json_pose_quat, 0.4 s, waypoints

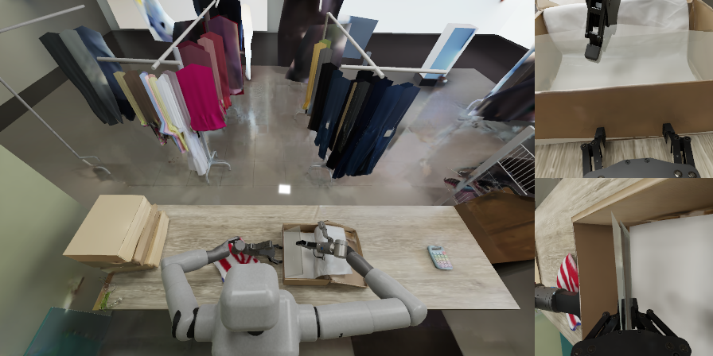R 382 -216 88, 35 69 -63, -2 -67 -74, 6. L 337 -118 39, -3 -93 -38, -100 3 0, 72. Camera -49 -28 1214, 63 -1 -78, 0 -100 1
{"right": {"position": [0.382, -0.216, 0.088], "rotation": [0.397, -0.901, 0.081, -0.158], "gripper": 0.006}, "left": {"position": [0.337, -0.118, 0.039], "rotation": [0.401, 0.580, -0.594, 0.388], "gripper": 0.072}}

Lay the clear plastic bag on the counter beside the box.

{"right": {"position": [0.381, -0.314, 0.207], "rotation": [0.389, -0.895, 0.097, -0.197], "gripper": 0.000}, "left": {"position": [0.337, -0.117, 0.040], "rotation": [0.399, 0.581, -0.594, 0.388]}}
